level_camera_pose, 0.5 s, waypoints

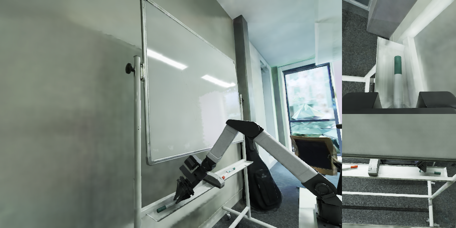R 17 360 711, -80 56 -22, -54 -51 67, 14. Camera 392, 0 -10 100, 100 3 0
R504590428420556478446449567014

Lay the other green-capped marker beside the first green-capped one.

R505584428419554480447446566000
